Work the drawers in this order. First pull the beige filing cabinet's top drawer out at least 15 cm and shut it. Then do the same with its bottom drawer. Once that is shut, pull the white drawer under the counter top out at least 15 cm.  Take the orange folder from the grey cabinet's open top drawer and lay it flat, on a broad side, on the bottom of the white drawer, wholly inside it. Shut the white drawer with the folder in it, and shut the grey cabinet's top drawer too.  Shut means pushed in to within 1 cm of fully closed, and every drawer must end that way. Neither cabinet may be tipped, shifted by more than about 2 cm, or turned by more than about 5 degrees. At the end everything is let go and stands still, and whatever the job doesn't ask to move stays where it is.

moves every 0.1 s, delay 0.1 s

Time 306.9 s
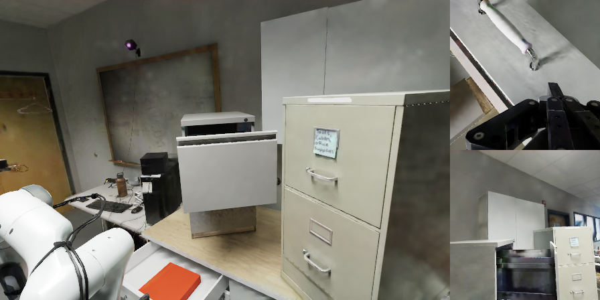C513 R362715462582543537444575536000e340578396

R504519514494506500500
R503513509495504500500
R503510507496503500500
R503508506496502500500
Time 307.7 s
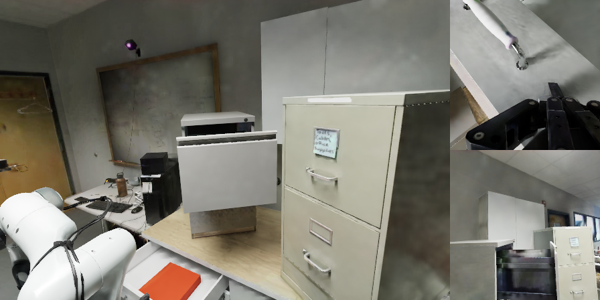C513 R365719468583545532445575536000e342582403

R515507526497501500500
R522507536497501499500
R528507544497501499500
R527507543
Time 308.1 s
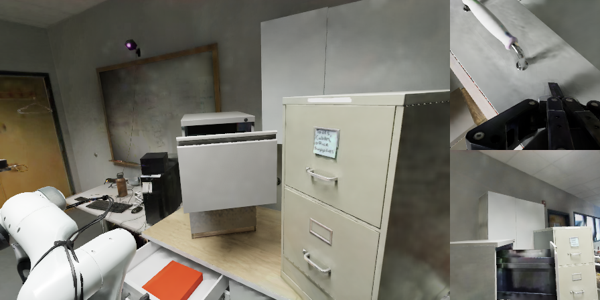C513 R367719472583546530445575536000e344583405

R530507547
R531507548
R532507550
R525507541
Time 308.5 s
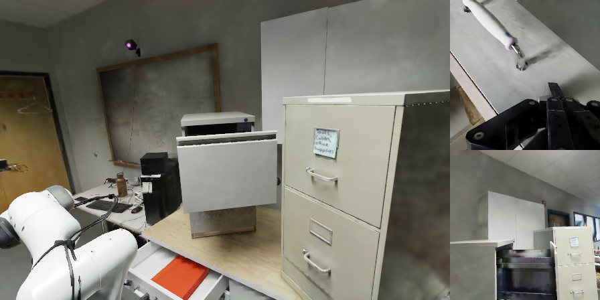C513 R374719483583547529445575537000e346584410

R526507542
R527507543
R529507547
R524507540
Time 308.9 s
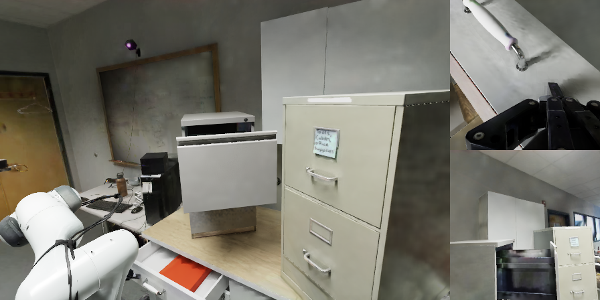C513 R381719493584547529445575537000e349587415

R526507543
R528507545
R530507549
R525507541
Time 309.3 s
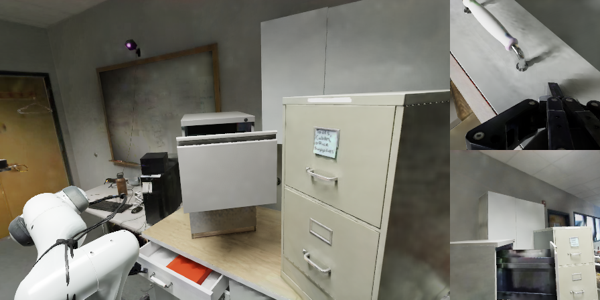C513 R386719501584547529445575537000e352589419

R526507543
R527507545
R529507548498498498500
R524507541498498498500
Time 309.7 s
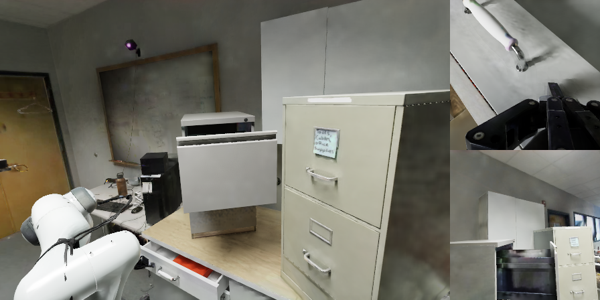C513 R394719512584547528446575537000e357593424

R524507540
R522507538
R520507535
R516507528
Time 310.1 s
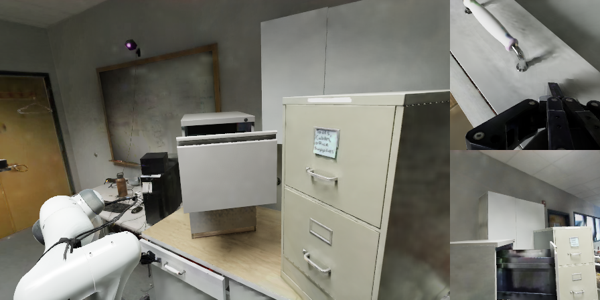C513 R399719521584546528446576537000e361596427

R514507526
R512507523
R511507522
R511507521
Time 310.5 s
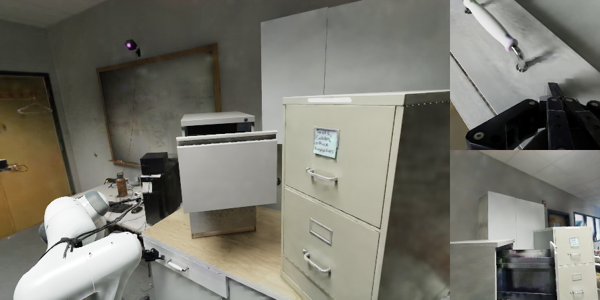C513 R402720526584546528446576537000e364599430

R510506520
R509506518
R508506517
R508506516
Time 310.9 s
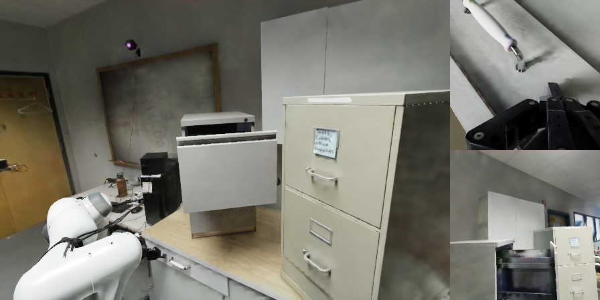C513 R404720529584546528446576537000e365601431

R507506516
R507506515
R506506513
R505505512
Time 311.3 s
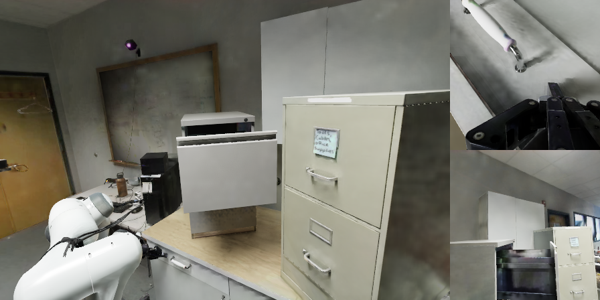C513 R405720530584546528446576536000e366601431

R505505511
R505505511
R505505511
R505504511
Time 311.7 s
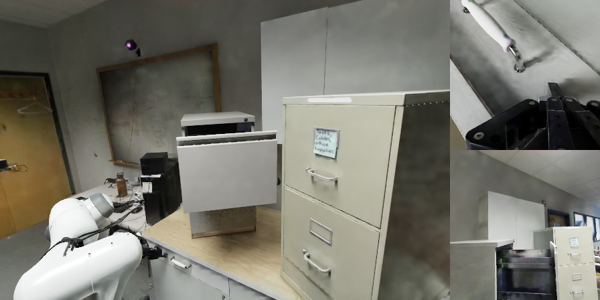C513 R405720531584546529446576536000e366602431

R505503510
R505502510
R506501510
R506500510
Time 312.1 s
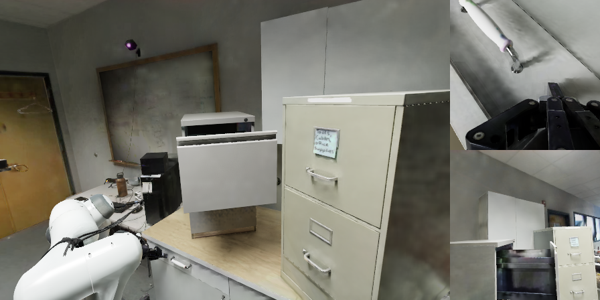C513 R405721531584546529446577535000e366603431

R506500510
R506500510
R506500510
R506500510
R506500510
R498500497
R490500485
R489500483
R484487473496500507500
R481473463491500514500
R480457454487501520500
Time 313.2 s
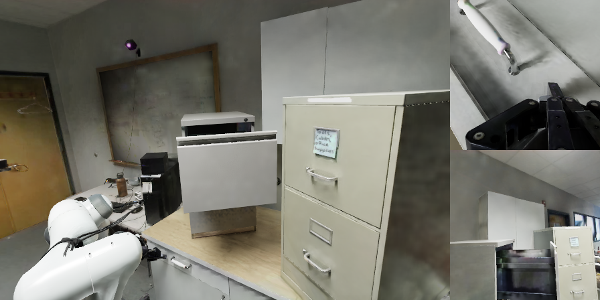C513 R403722529583548530444576533000e366600431

R479445444483502523500
R481455448485503519500
R481456440484503521500
R480457435483503522500
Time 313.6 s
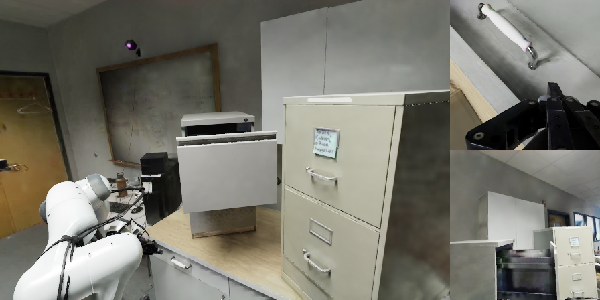C513 R401711525575561525434571526000e367582430

R480452427481503525500
R483461439485502520500
R483454437486502521500
R484451432486502522500
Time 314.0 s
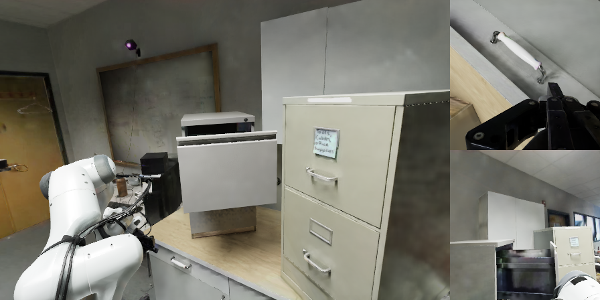C513 R398698512562577514422560517000e377559427

R485462441488501518500
R487455438488501519500
R489451433489501520500
R491445426489501522500
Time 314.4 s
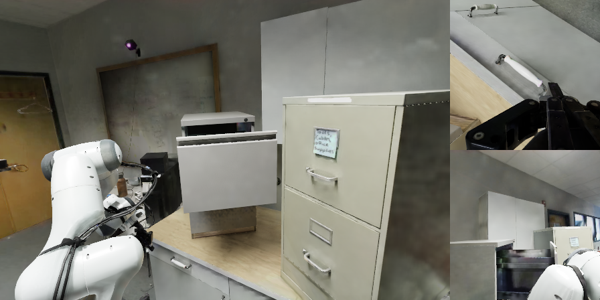C513 R397687501549587504413548513000e387544420

R492456439492501517500
R496453436493501516500
R497451432494501516500
R501448426494501517500
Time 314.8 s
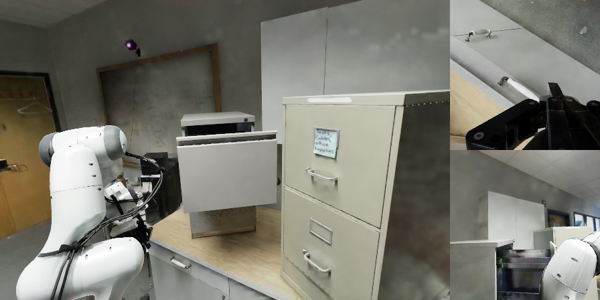C513 R398676490537593497408537511000e397532410

R500458439496500513500
R504455437497500512500
R508453434498500511500
R513449428498501511500
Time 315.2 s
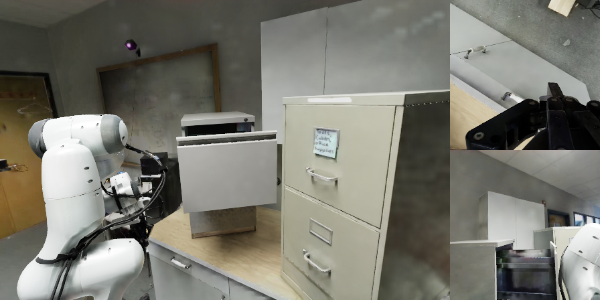C513 R402663476524597494404525510000e407521392

R509459441499501509500
R514458440501500508500
R518457439502500508500
R526454436504500507500
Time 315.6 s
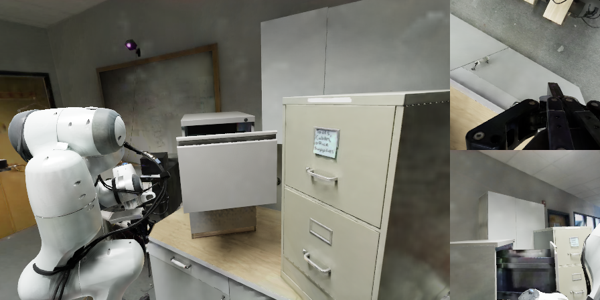C513 R408650464518598494402519511000e415517371

R532450435507500506500
R537448438510499505500
R540449440512498503500
R543450445515497502500
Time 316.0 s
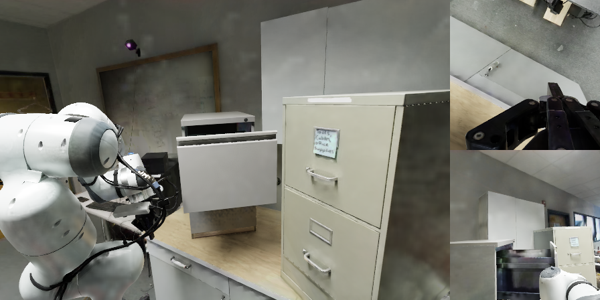C513 R421636451514599499402514514000e423520343

R544453450516497501500
R545454457517496500500
R546456463518495499500
R547457472518494498500
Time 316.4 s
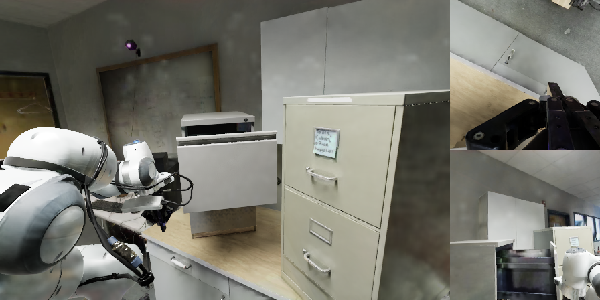C513 R438619441514598514402512515000e424536313

R548458478518493497500
R548458487518492497500e498561457
R548457493517492497500e506549469
R547455503517490498500
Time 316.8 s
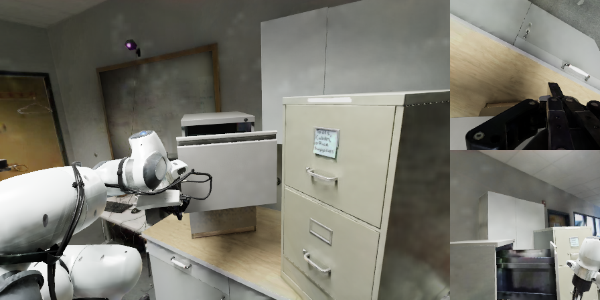C513 R456605436517593533402513513000e421553297

R547453511517489499500
R546452519516487499500
R545451526515486499500
R528467522509489500500
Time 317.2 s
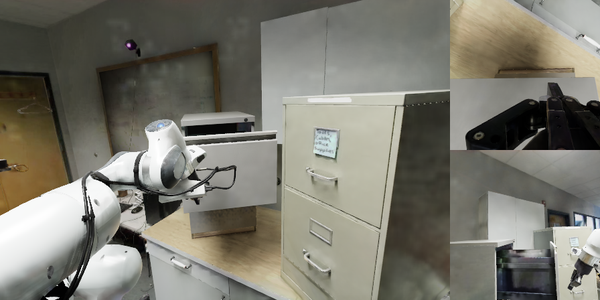C513 R471592437516586549401514508000e424560293

R513483517504493500500
R501496512500495500500
R496502508499497499500
R496503506
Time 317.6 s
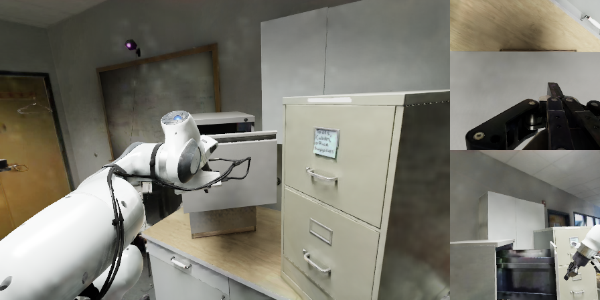C513 R479583442512581557401513502000e432561294

R496503505
R496503505
R496502504
R497501503
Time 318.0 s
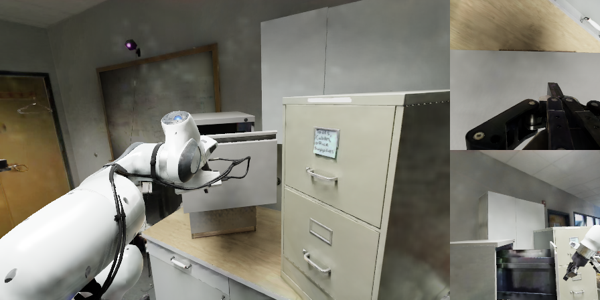C513 R478583443512582557401514500000e432560295

R498500501
hold
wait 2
R498494508
R497489518
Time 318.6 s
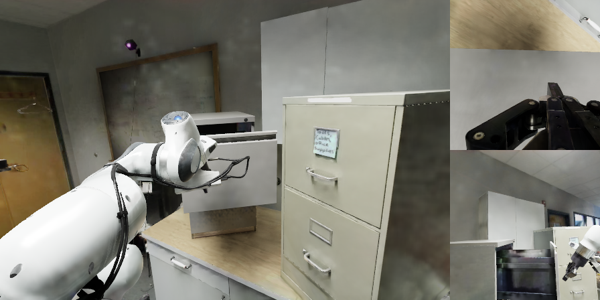C513 R478583443511582557401514499000e433559296

R496490522
R497492523
R498495520
R500496517498503501500
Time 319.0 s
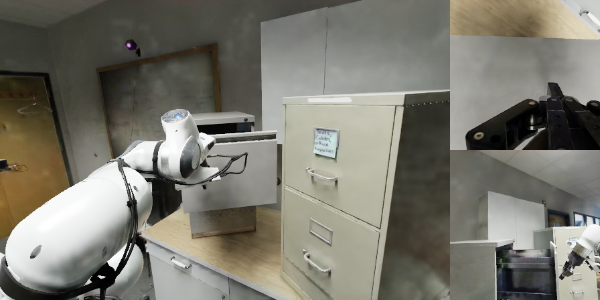C513 R476581448511581558401515497000e436556298

R501497514499503501500
R500497513499503501500
R498496515
R497496518
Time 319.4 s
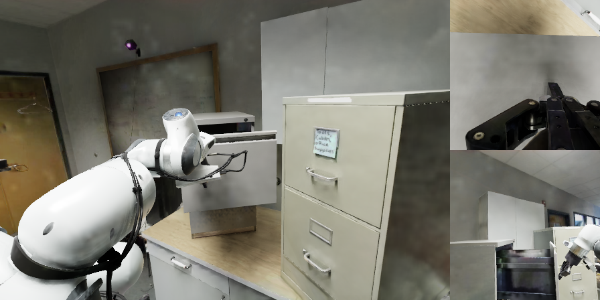C513 R477582451511582557401515498000e437553301

R497495521
R496495523
R496495528
R495495532
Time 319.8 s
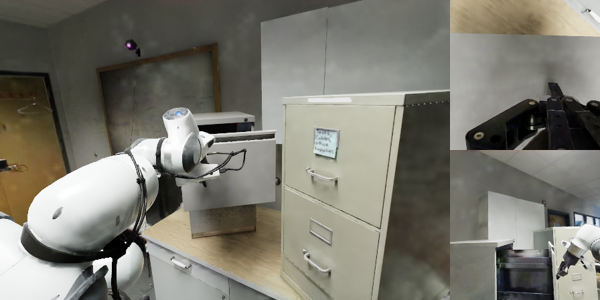C513 R476582453512582556401515498000e438551303

R494496542
R493496551
R493496552
R492495556
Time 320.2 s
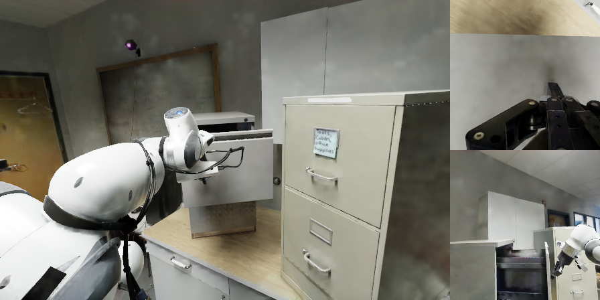C513 R475582462512582556401515498000e440544310

R492495558
R491495561
R493495551
R492495552
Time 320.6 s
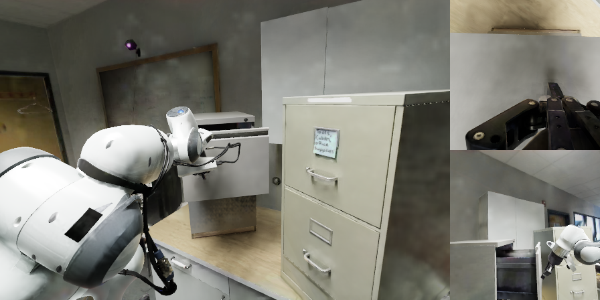C513 R473582475512582556401516498000e444536321

R492495553501502503500
R492495556501502503500
R493495548501502503500
R492495551501502503500
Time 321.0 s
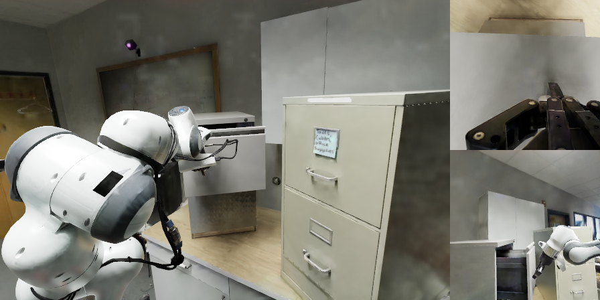C513 R472582487512582556401516498000e446530333

R492495553501502503500
R491495557501502503500
R492495549501502502500
R492495551
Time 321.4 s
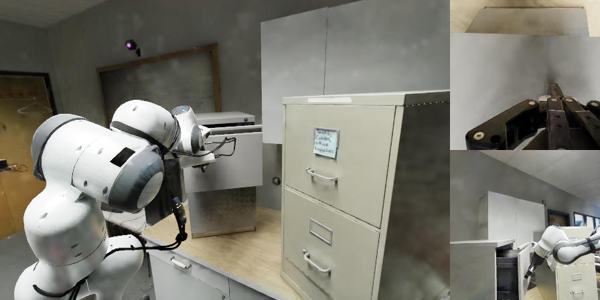C513 R470582499511582556401515498000e445525345

R492495553
R491495557
R493495548
R492495549
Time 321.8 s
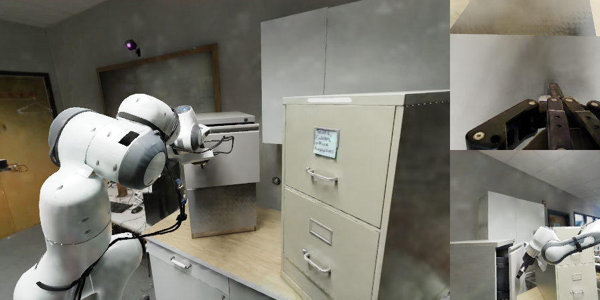C513 R468582512511582556401514498000e443522358

R492495551
R493495541
R494493536
R495492531
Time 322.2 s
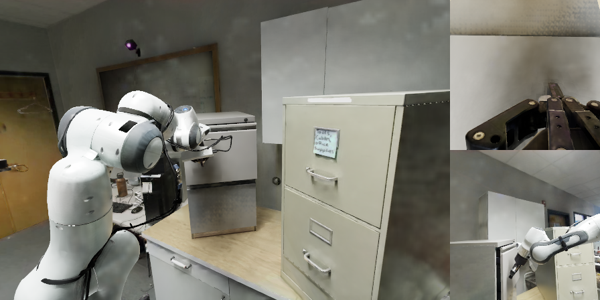C513 R467582523510582556401513498000e438520370

R495492527
R495492525
R495492520
R496492517e489500515
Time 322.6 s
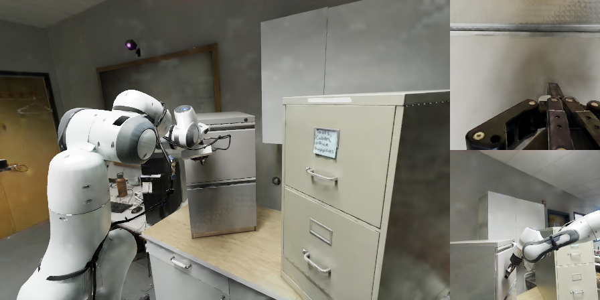C513 R466583529511583555401514498000e432519378

R500500500500500500500
R500500500
R498498495
R498499495
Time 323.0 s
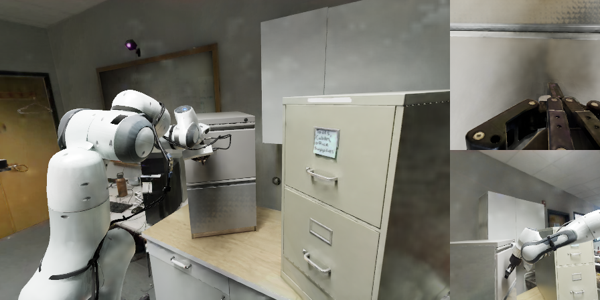C513 R467583529513583555401516499000e431519379

R497500495e504500493
R493500499
R490499503501500503500
R489498506501500503500
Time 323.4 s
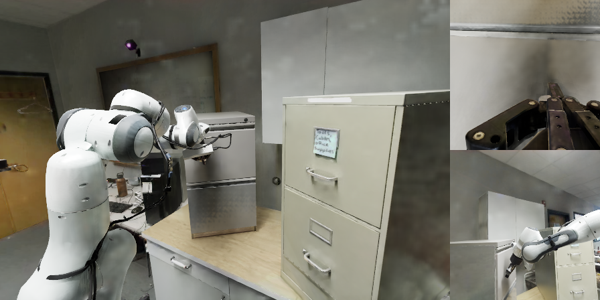C513 R468582529514582555401517499000e431519379

R488497508502500504500
R489496508502501504500
R490495509502501504500
R488493511502501504500
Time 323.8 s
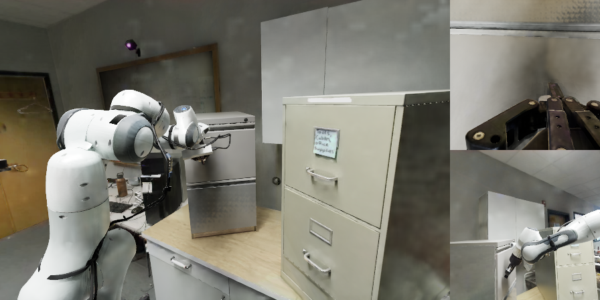C513 R467583529513582555401516499000e431519379

R487491512502500504500
R486490512503500503500e498500504
R500500500500500500500
hold
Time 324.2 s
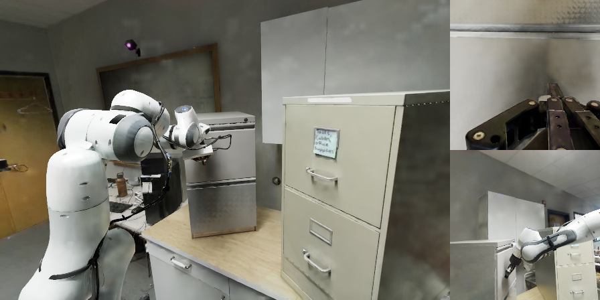C513 R468583529513583555401515500000e430519380

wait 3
R497498503
R496497506
R494495509501500501500
R491493512
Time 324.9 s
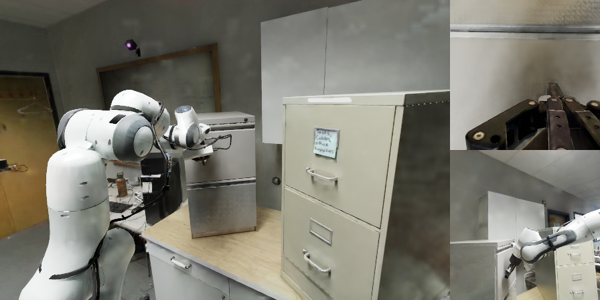C513 R468584530513583554401516500000e430519380

R489491512503499502500
R500500500500500500500
R500500500
hold
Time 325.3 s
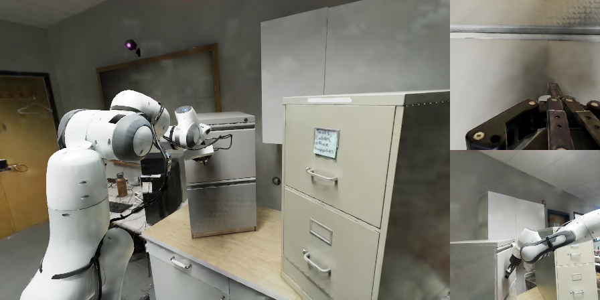C513 R469584530514583554401517500000e430519381

hold
hold
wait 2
R500500492
R500500490
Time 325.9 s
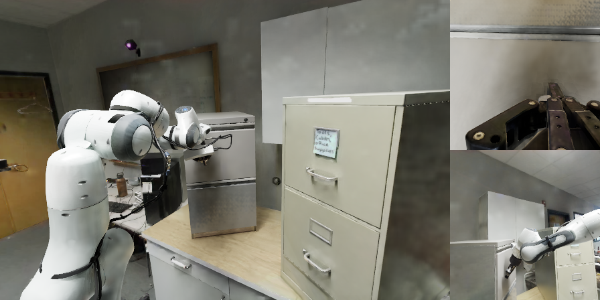C513 R469584530514583554402517500000e429519381

R502501481
R502499470
R501495459
R498492465501499503500
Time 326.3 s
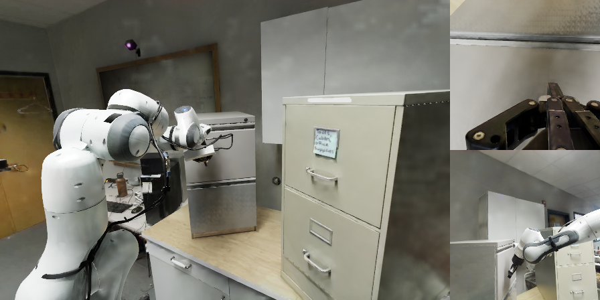C513 R472584525517583553402520500000e430519377

R496478463502499504540
R495468461502499504540
R495459461502500503540
R496454463502500503540
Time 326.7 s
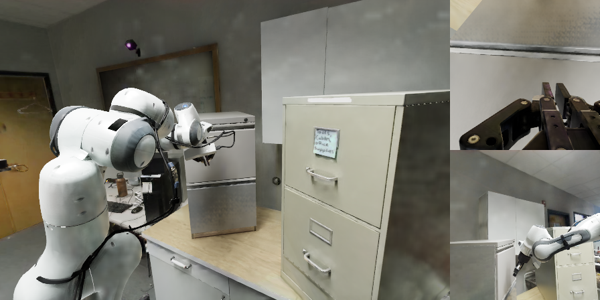C513 R473579516516583553402519500017e436520366

R496466472501500503540
R496479480500500502540
R498490488500501501540
R499496492499502500539
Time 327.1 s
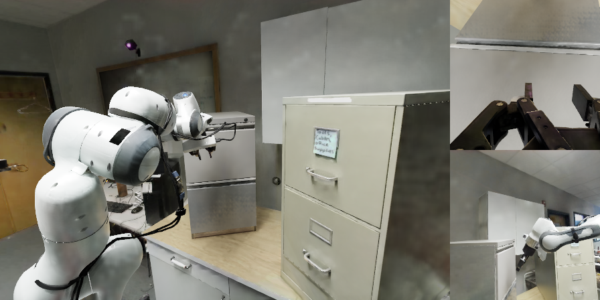C513 R473570510513583555401517499054e441521357

R499498493499502500529
R499498493499502500520
R500497494500501500511
R500497495
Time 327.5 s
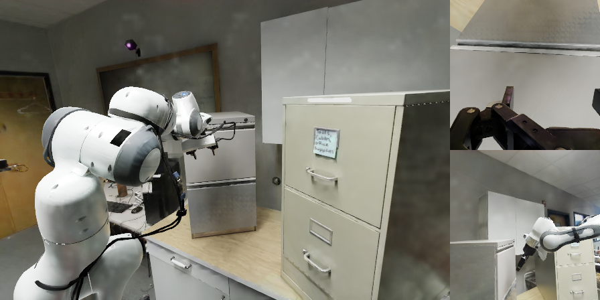C513 R472569509514583554401517499087e441522356

R500499497
R499500498
R498502499
R498502500
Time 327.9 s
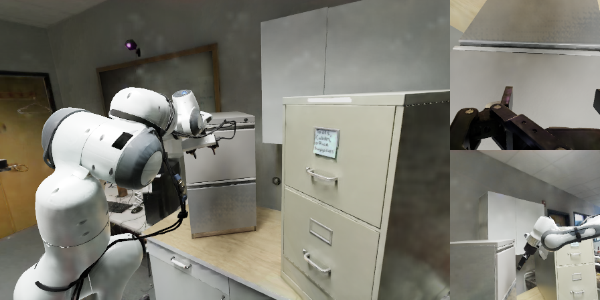C513 R473568508514583554401517500088e442522355

R498502501
R499501502
hold
hold
